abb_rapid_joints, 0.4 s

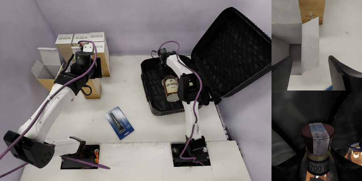R joints 13 140 124 -58 21 3, 507 -244 52, 34 -28 -90, 8 -94 32, 33. L joints -20 74 74 -33 -19 -10, 369 226 278, 85 3 -52, 2 -100 -2, 62. Camera -108 10 852, 52 -2 -85, -1 -100 1
T_ROB_R: MoveAbsJ [13.0,140.2,124.3,-57.8,20.6,2.8], vmax, fine, tool0;
T_ROB_R: g_MoveTo 32.9;
T_ROB_L: MoveAbsJ [-20.3,74.4,74.1,-32.7,-18.7,-9.9], vmax, fine, tool0;
T_ROB_L: g_MoveTo 62.2;

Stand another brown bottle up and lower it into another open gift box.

T_ROB_R: MoveAbsJ [13.3,133.5,114.9,-44.6,22.2,2.3], vmax, fine, tool0;
T_ROB_R: g_MoveTo 0.0;
T_ROB_L: MoveAbsJ [-17.7,77.5,68.2,-19.8,-16.7,-8.7], vmax, fine, tool0;
T_ROB_L: g_MoveTo 62.7;
